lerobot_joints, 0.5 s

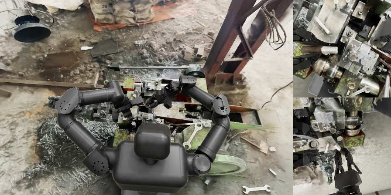R joints 81 -145 -79 -82 -15 -46 49, 419 33 157, -19 68 -70, 15 73 67, 26. L joints -132 47 -120 -123 115 69 2, 336 154 93, 2 -16 -99, -91 -42 5, 22. Camera -179 20 1173, 55 2 -84, 6 -100 1
{"right_j1.pos": 80.6, "right_j2.pos": -144.9, "right_j3.pos": -78.7, "right_j4.pos": -81.9, "right_j5.pos": -15.4, "right_j6.pos": -45.9, "right_j7.pos": 48.9, "right_grip.pos": 28, "left_j1.pos": -132.1, "left_j2.pos": 46.9, "left_j3.pos": -119.5, "left_j4.pos": -122.9, "left_j5.pos": 115.2, "left_j6.pos": 69.0, "left_j7.pos": 2.0, "left_grip.pos": 23}

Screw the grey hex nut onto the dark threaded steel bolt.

{"right_j1.pos": 82.2, "right_j2.pos": -143.6, "right_j3.pos": -84.0, "right_j4.pos": -78.3, "right_j5.pos": -2.7, "right_j6.pos": -58.6, "right_j7.pos": 40.7, "right_grip.pos": 0, "left_j1.pos": -130.2, "left_j2.pos": 45.4, "left_j3.pos": -115.4, "left_j4.pos": -121.9, "left_j5.pos": 99.2, "left_j6.pos": 69.4, "left_j7.pos": -14.4, "left_grip.pos": 0}
